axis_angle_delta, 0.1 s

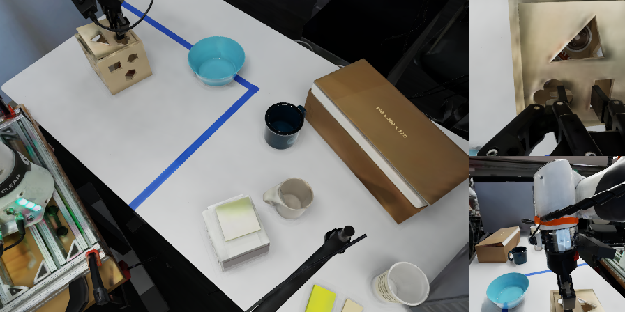R 416 252 155, -11 12 -99, 3 99 12, 32. Camera 219 -544 842, 28 36 -89, 79 -61 0

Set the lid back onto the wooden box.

position: 0.5 -0.4 -0.7; rotation: -0.76 -0.58 0.30 3.3; gripper: 0.0
